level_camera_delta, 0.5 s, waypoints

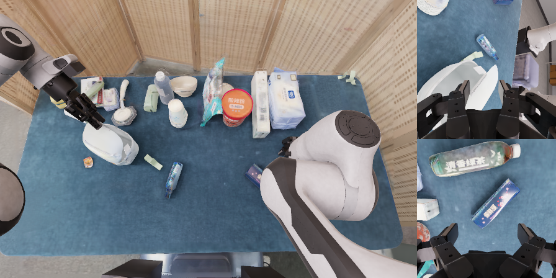R 223 645 142, -3 100 2, -2 2 -100, 85. L -337 634 290, 57 66 -49, 22 -70 -68, 42. Camera 839, 1 94 34, 100 -1 0

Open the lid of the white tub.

R503485498498489496501 L473472442539536491501
